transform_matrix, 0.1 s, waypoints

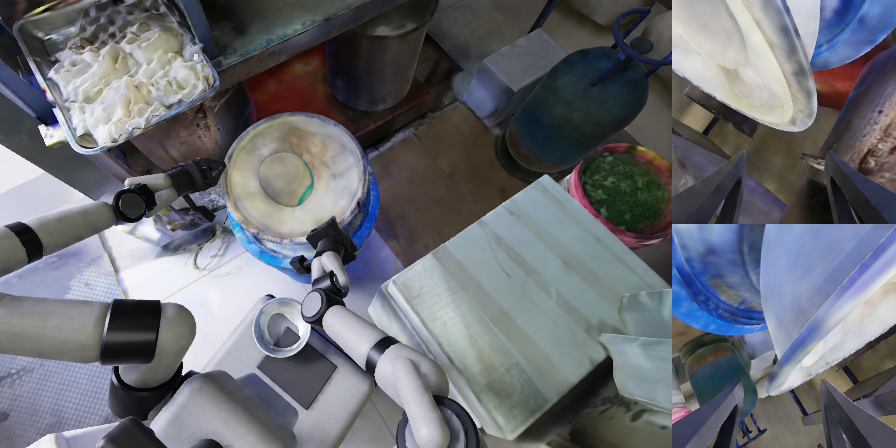R 422 91 560, 71 29 -64, 13 84 52, 49. L 365 419 591, 80 4 -59, -42 75 -52, 50. Camera 216 -51 1324, 26 19 -95, 58 -81 0
right matrix: -0.689 0.131 0.713 0.422 0.458 0.841 0.288 0.091 -0.562 0.524 -0.640 0.560; gripper: 0.049
left matrix: -0.423 -0.418 0.804 0.365 -0.665 0.746 0.037 0.419 -0.615 -0.519 -0.593 0.591; gripper: 0.050

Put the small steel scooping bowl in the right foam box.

right matrix: -0.679 0.162 0.716 0.420 0.480 0.836 0.267 0.077 -0.555 0.525 -0.645 0.590; gripper: 0.058
left matrix: -0.455 -0.477 0.752 0.321 -0.711 0.703 0.015 0.412 -0.536 -0.528 -0.659 0.581; gripper: 0.044
